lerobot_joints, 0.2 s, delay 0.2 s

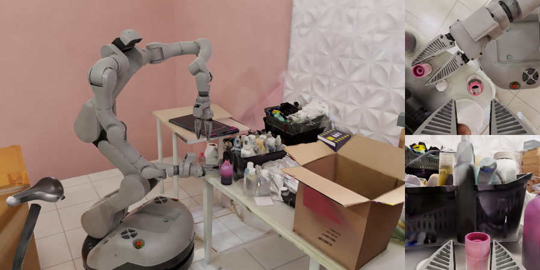R joints -56 5 -21 -43 -11 46 2, 490 95 34, 85 52 -7, 52 -85 0, 51. L joints -50 47 109 -132 -51 74 -35, 368 135 191, -1 0 -100, -100 7 1, 48. Camera 1043 -1655 902, -33 88 -34, 94 35 0
{"right_j1.pos": -55.8, "right_j2.pos": 4.6, "right_j3.pos": -20.7, "right_j4.pos": -43.1, "right_j5.pos": -10.5, "right_j6.pos": 46.4, "right_j7.pos": 2.3, "right_grip.pos": 42, "left_j1.pos": -50.2, "left_j2.pos": 46.6, "left_j3.pos": 109.1, "left_j4.pos": -132.5, "left_j5.pos": -51.1, "left_j6.pos": 73.7, "left_j7.pos": -35.2, "left_grip.pos": 40}

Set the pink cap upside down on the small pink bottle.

{"right_j1.pos": -56.4, "right_j2.pos": 4.3, "right_j3.pos": -20.6, "right_j4.pos": -45.2, "right_j5.pos": -10.1, "right_j6.pos": 44.9, "right_j7.pos": 2.3, "right_grip.pos": 30, "left_j1.pos": -54.3, "left_j2.pos": 46.8, "left_j3.pos": 111.5, "left_j4.pos": -133.9, "left_j5.pos": -54.9, "left_j6.pos": 72.4, "left_j7.pos": -33.5, "left_grip.pos": 41}
